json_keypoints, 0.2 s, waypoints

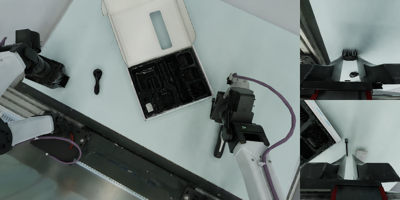R 334 -182 53, 49 9 -87, 25 -97 4, 22. L 164 418 19, -3 16 -99, 99 11 -1, 46. Camera 148 3 757, 14 8 -99, 46 -89 0
{"right": {"points": [275.7, -192.7, 157.3, 329.0, -161.6, 52.3, 339.4, -201.8, 53.9]}, "left": {"points": [167.5, 398.7, 137.7, 196.4, 421.4, 18.8, 131.2, 414.1, 19.7]}}

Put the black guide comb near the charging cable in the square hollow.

{"right": {"points": [279.2, -187.8, 166.7, 336.6, -152.5, 65.2, 347.8, -193.0, 66.1]}, "left": {"points": [168.8, 394.4, 178.8, 192.5, 416.9, 60.2, 138.8, 410.8, 60.6]}}
